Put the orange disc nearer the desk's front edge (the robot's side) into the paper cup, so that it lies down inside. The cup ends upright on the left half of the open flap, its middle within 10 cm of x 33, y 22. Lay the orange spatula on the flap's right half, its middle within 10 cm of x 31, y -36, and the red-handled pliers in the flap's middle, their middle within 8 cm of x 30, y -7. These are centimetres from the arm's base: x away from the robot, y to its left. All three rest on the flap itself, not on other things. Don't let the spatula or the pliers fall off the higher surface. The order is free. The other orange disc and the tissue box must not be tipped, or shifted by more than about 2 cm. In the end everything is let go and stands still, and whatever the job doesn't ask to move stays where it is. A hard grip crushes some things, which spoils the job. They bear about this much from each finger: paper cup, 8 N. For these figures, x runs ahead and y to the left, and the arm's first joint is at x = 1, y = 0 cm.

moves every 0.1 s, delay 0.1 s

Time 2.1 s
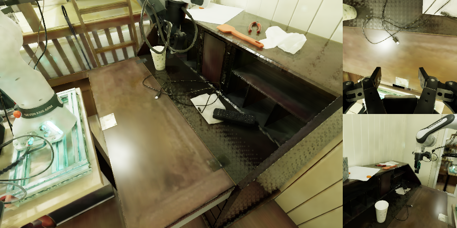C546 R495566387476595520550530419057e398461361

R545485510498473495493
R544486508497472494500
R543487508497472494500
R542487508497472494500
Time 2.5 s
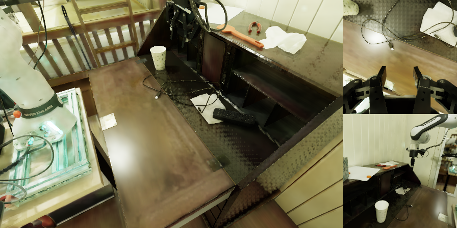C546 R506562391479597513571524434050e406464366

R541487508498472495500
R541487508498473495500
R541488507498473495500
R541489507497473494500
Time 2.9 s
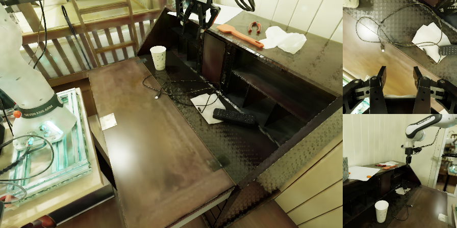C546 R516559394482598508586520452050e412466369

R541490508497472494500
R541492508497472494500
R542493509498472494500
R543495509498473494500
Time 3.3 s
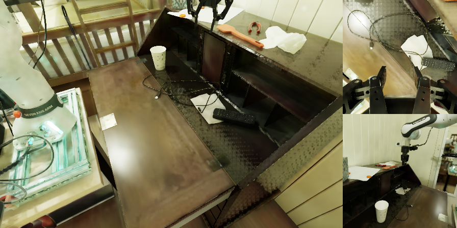C546 R526556398488599503596512477050e418470372

R544496508498473494500
R546499509498473494500
R548500509498473493500
R551503509498473493500
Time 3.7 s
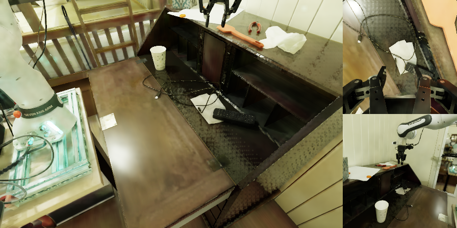C546 R536556402493600500600507503050e425474375

R554505510498473492500
R543504507499480494500
R541505506499484495500
R538505506499486495500
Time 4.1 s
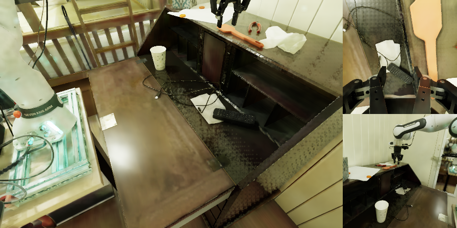C546 R547558405499600499597501525050e432481378

R537504505499486495500
R534504505499488495500
R526502503499491496500
R523501502500494497500
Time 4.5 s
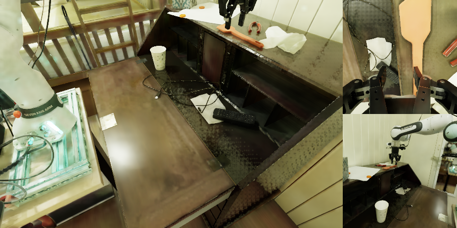C546 R555560408502600498593499537050e437487380

R521500502500496498500
R520500502500497498500
R518501502
R516501501
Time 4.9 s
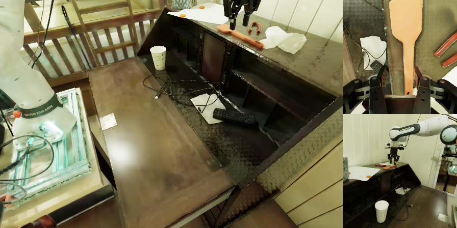C546 R559561409504600498592497538050e440490380

R514501501
R513501501
R511499501
R508498500
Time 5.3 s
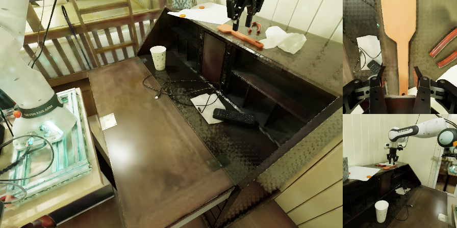C546 R562562409504600498592497538050e443494381

R506497500
R504497499
R503497499
R503497499
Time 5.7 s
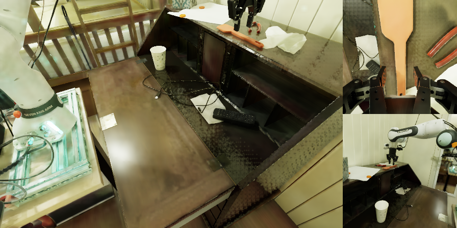C546 R563562410504600498592497539050e444495381

R503497499
R502498499
hold
hold
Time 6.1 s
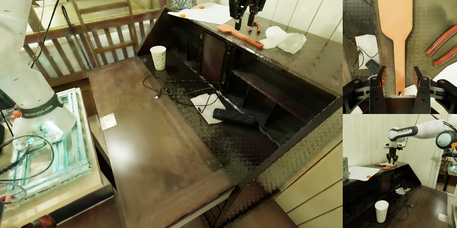C546 R564561409504600498592497540050e444496381

hold
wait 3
R500505499
R500509499
R500509499
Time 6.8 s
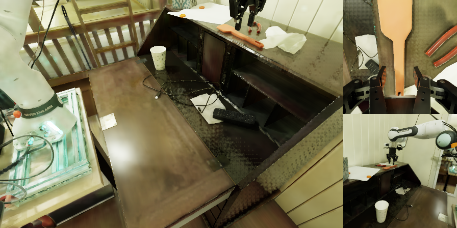C546 R564562410504600498592497540050e445497381

R500511500
R501511500
R501512500
R501510500
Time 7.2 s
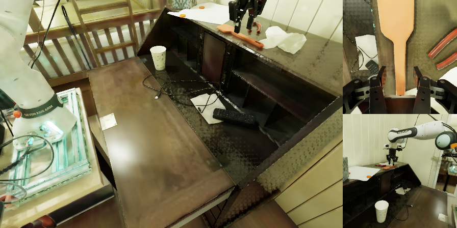C546 R563564409503600498592498540050e445497381

R501510500
R501510500
R501510500
R501508500
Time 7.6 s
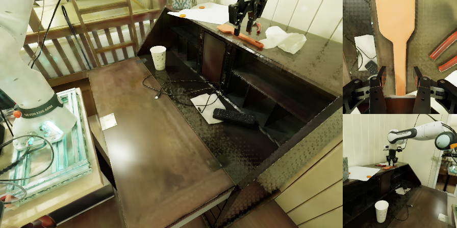C546 R564567409503600498592498540050e445498381

R501506500
R501504500
R501503501
R499502500
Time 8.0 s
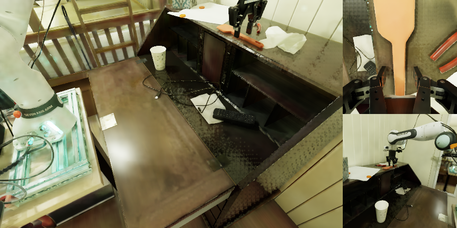C546 R564568409504600498592498540050e445498381

R498500500
R497498500
R496496500
R497496500
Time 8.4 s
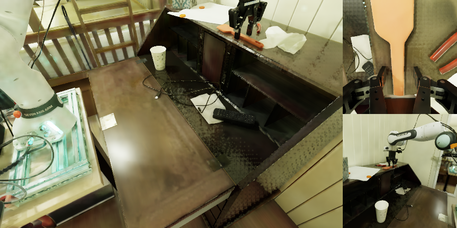C546 R564569409504600498592497540050e445497381

R497497500
hold
hold
R501502499
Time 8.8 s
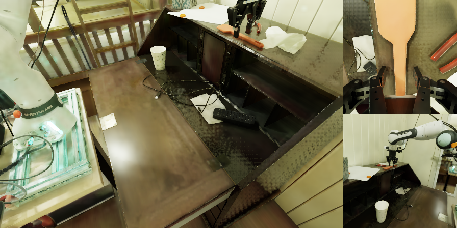C546 R563568409504600498592497540050e444496381

R502502499
R502501500
hold
hold
R502500500500501500460
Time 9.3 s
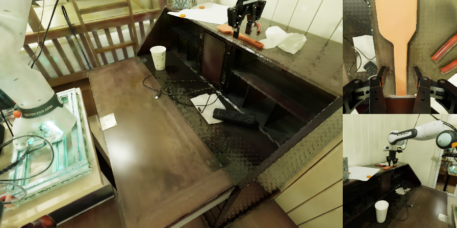C546 R563568409504600498592497540050e444496381

R502500500500501500460
R502500500500501500460
R502500500500501500462
R502500500500501500472
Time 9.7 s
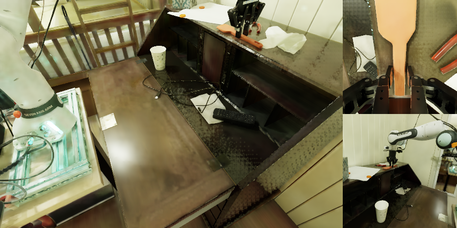C546 R563568409504600498592497540025e444496381

R502500500500501500475
R502500500500501500475
R502500500500501500475
hold
hold
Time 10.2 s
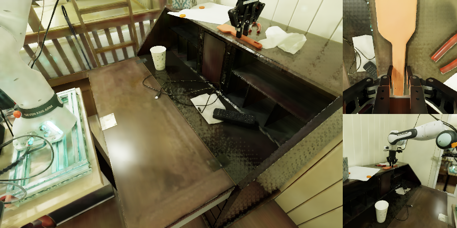C546 R564568409504600498592497540025e444496381

hold
hold
R499494500
R498487500
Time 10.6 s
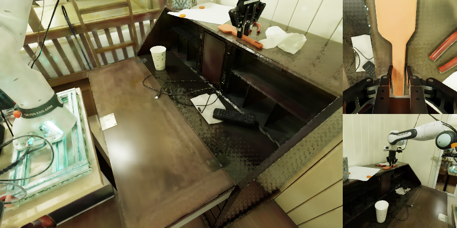C546 R564568409505600498592496540025e445497381

R498478500
R498472500
R499478500
R499486500
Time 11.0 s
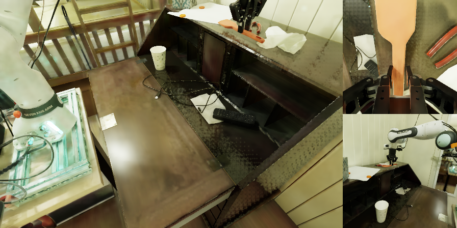C546 R564563409505600498592497539025e445497381

R499495499
hold
hold
hold
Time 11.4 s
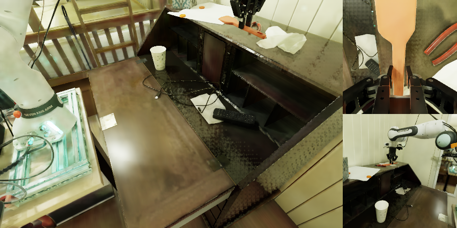C546 R564561409505600498592497539025e445497381

hold
R499498501
R499498502
R499499502
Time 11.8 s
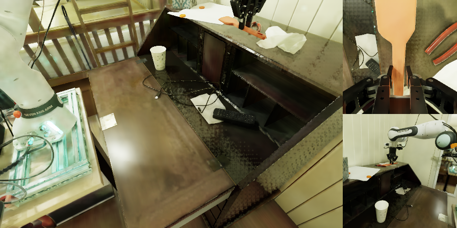C546 R564561409504600498592497539025e445497381

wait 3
R489499490
R480499479
R479499478
R472498471
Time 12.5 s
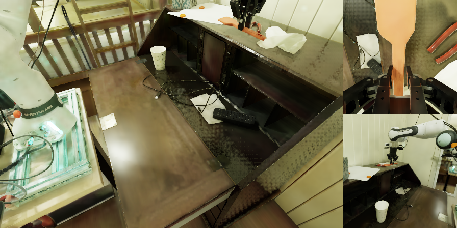C546 R563561407504600498592497538025e444495380

R467498466
R461499461500497499490
R466500467500497499490
R463502466499498499490
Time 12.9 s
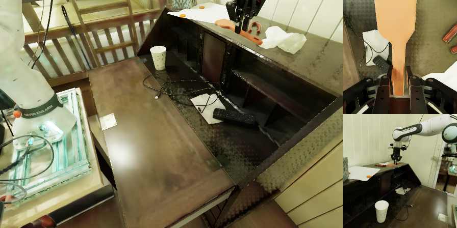C546 R557561399503600499593498537025e438486376

R462504465
R459506461499499498490
R465505467
R464506466499500498490
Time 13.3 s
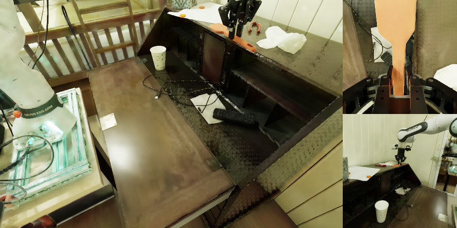C546 R550562390503600499593498536025e431478373

R463507464499501498490
R460509461499502498490
R467507468
R466508468499502498490
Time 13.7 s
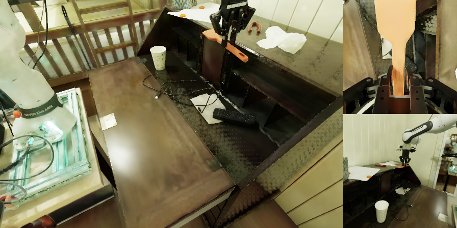C546 R542564380502600499595499532025e424473369

R465509467499503497490
R462512463499503497490
R467509470499503497490
R466510470499503498490
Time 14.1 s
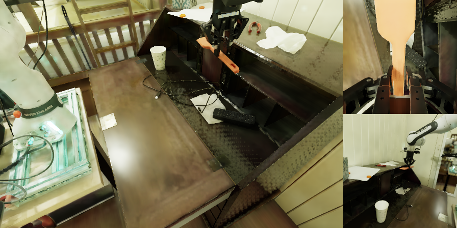C546 R534567370502600498596499527025e417469366

R465511469499504498490
R463514465499505497490
R469512471499504497490
R468513471499505497490
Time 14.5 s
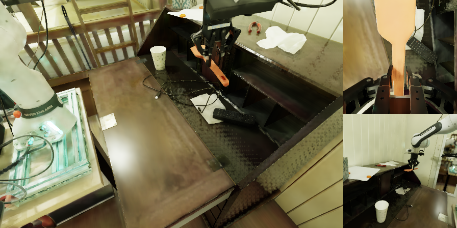C546 R527571361502600498598499522025e412466363

R467514471499505497490
R465516467499506497490
R470513474499505497490
R469514473499506497490
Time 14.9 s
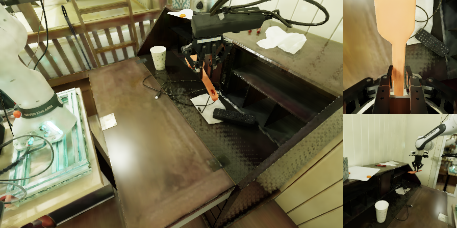C546 R521574354502600498599499517025e409464361

R468515473499506497490
R465518469498507498490
R471515475499505498490
R470516475499505497490
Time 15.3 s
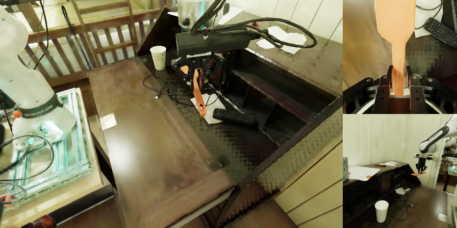C546 R514579345501600498600499510025e405463359

R470517474499505497490
R466520470499506497490
R471515476499505497490
R471516476499505497490
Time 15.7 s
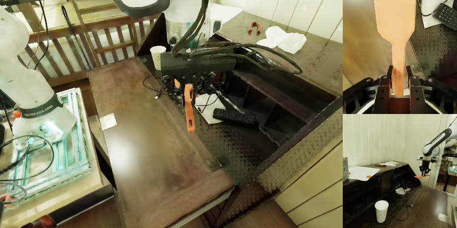C546 R507585337501600498600499503025e404462357

R471518476499505497490
R468522472499505498490
R473517478499504498490
R473520478499503498490
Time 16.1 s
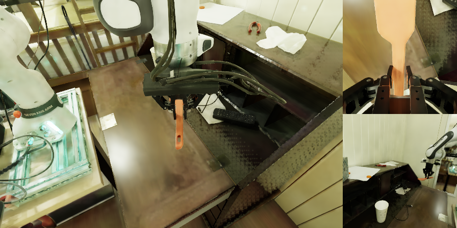C546 R501591329501600498600499497025e403462356

R474523478498503497490
R471528474499503497490
R476524479499502498490
R478529481499502498490
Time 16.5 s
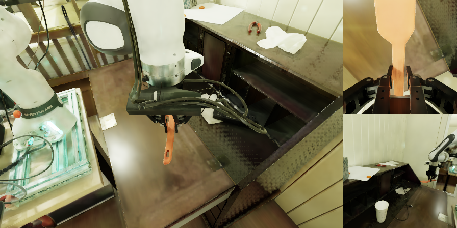C546 R493598321501600497599498490025e403463354

R482534483499502498490
R481541483500502498490
R484534486
R487537487
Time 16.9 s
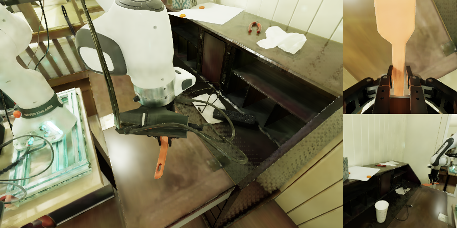C546 R490606317502600497599498486025e407464354

R490540489
R491544491499498498490
R492537493498497499490
R492534495498497499490
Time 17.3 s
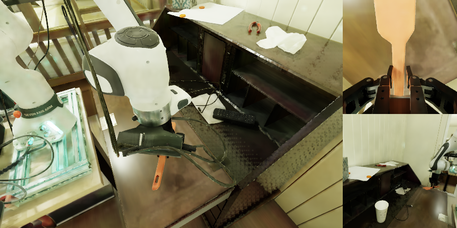C546 R488616314502600498599498484025e415467354

R494529496499497499490
R496525496499497498490
R497522495499497498490
R498519494499497498490
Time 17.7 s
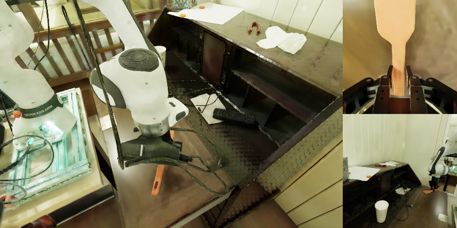C546 R486625314501600497599498484025e422471353

R499515495499497499490
R500513495499498499490
R500511496498498498490
R500511496498497498490
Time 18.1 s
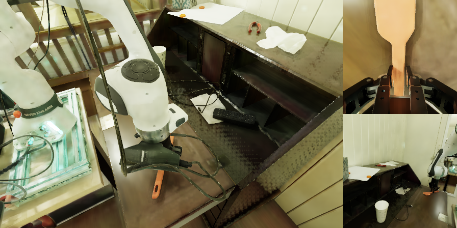C546 R486630313501600497599498484025e426474352

R498511497499497498490
R498509497499497499490
R498506496499498499490
R499503496499498498490
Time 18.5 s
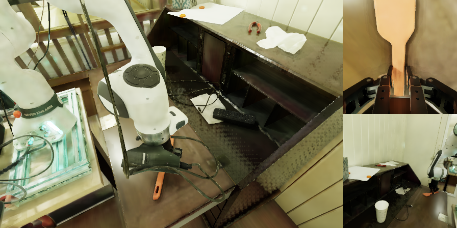C546 R486632313501600497599498485025e428476352

R499501496499498498490
R499500496499497498490
R498500496498497498490
R497500498
